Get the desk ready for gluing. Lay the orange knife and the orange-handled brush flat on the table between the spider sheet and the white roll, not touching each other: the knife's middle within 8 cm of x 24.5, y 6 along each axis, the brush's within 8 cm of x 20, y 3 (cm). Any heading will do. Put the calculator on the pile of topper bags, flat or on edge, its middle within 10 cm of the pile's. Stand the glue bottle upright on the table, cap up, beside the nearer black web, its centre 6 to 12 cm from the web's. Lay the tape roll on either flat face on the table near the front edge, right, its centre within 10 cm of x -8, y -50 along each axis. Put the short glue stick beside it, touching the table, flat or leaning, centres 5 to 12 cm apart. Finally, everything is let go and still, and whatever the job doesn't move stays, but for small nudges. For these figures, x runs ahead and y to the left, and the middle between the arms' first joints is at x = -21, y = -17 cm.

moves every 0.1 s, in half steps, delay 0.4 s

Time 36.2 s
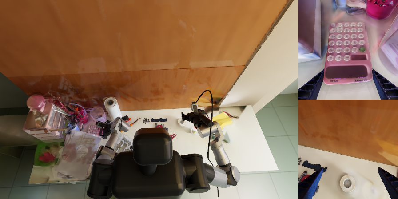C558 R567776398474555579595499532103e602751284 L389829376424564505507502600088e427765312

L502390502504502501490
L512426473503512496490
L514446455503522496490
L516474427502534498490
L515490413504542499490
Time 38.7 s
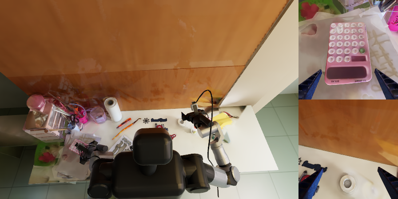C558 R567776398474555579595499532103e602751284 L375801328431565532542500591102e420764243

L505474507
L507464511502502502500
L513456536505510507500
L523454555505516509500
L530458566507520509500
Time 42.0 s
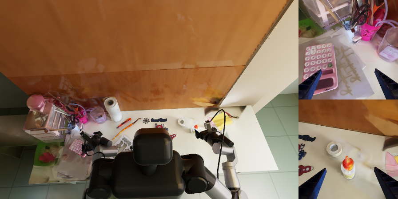C558 R590797372475558577595499532091e600744255 L383786345432556547557500582102e417769255

R487568522500500500492
R489562523500500500495
R492546517
R494528511
R497512506
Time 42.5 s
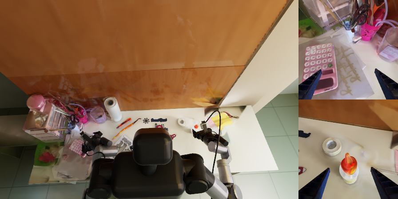C558 R587814378475558577595499532075e597751261 L383786345432556547557500582102e417769255

R498504502
R498500500500500500460
R498500500500500500460
R498500500500500500460
R498500500500500500460
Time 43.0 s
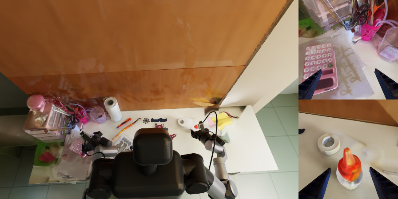C558 R587819380474559577595500532074e595755265 L383786345432556547557500582102e417769255

R498500500500500500460
R500500500500500500460
hold
R500494500
R500490500
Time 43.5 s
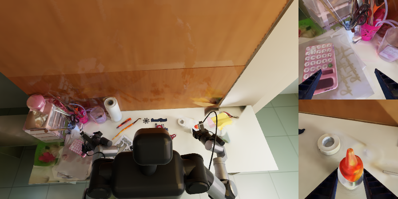C558 R586819380475559577595500532043e595755265 L383786345432556547557500582102e417769255

R498476500
R498464498
R470466484502496498490
R443476470500492498490
R410490452500488502490
R392494443502488500490
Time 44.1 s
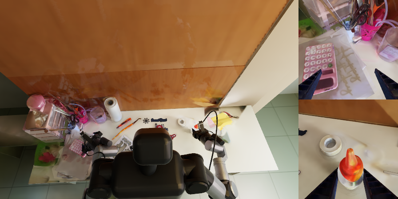C558 R585816380474559577595500531043e595754262 L383786345432556547557500582102e417769255

R383498436500488502490
R383496438500486502490
R385496438500486500490
R383496438500486502490
R383496440500486502490
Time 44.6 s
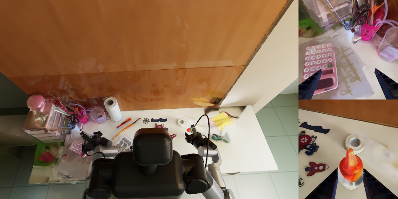C558 R563813367468559574592500540043e588755252 L383786345432556547557500582102e417769255

R385498438500486500490
R398502446500490502490
R415510455500492502490
R449520473500494502490e489496490
R474530486e510500503
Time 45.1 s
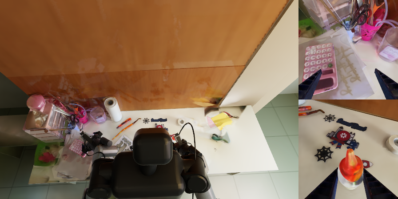C558 R531813350459559569585499552043e574755240 L383786345432556547557500582102e417769255

R493528493
R496520497
R500510500
hold
R500500500500498498537
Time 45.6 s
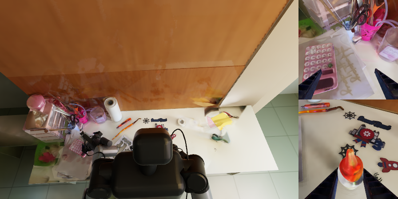C558 R521818345456559568584501554043e568755237 L383786345432556547557500582102e417769255

R502500500500498498537
R502498500502500500531
R502500500500500500511
R501502496
Re510498503
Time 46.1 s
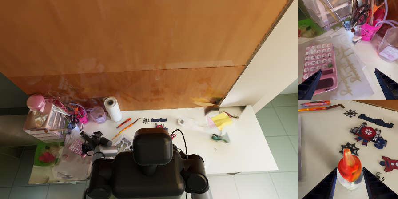C558 R521819345456559568584500555069e568755237 L383786345432556547557500582102e417769255

Re510498503
hold
hold
hold
R505498491
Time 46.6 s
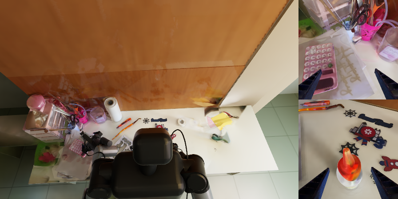C558 R521819345456559568584500555079e569754237 L383786345432556547557500582102e417769255

R513498479
R529494462
R545490449
R568496477495500495500
R581502511489502492500
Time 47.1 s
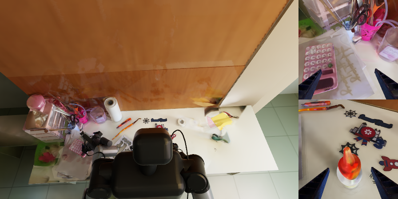C558 R522818343455559568584500555079e572752237 L383786345432556547557500582102e417769255

R594500553487504488505
R601504574483504488505
R597504591485504488506
R590506597484504486500
R573504606483504488506
